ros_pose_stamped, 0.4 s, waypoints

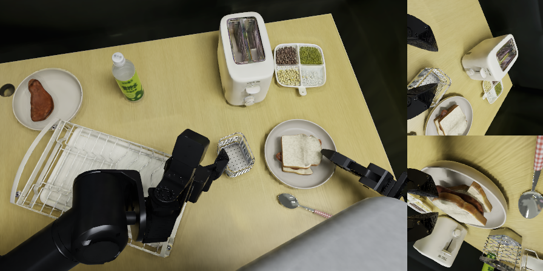R 328 -301 77, 71 48 -52, 16 60 78, 25. L 367 23 220, 60 -47 -65, -62 -79 0, 55. Camera 171 73 884, 32 -6 -95, -18 -98 0
right_pose: {position: {x: 0.3282, y: -0.3005, z: 0.0772}, orientation: {x: 0.239, y: 0.837, z: 0.378, w: 0.316}}
right_gripper: {position: 0.0253}
left_pose: {position: {x: 0.3670, y: 0.0231, z: 0.2199}, orientation: {x: 0.858, y: -0.296, z: 0.396, w: 0.137}}
left_gripper: {position: 0.0547}

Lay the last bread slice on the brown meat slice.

right_pose: {position: {x: 0.3216, y: -0.3279, z: 0.1445}, orientation: {x: 0.237, y: 0.844, z: 0.360, w: 0.317}}
right_gripper: {position: 0.0262}
left_pose: {position: {x: 0.3669, y: 0.0230, z: 0.2198}, orientation: {x: 0.858, y: -0.297, z: 0.396, w: 0.137}}
left_gripper: {position: 0.0557}
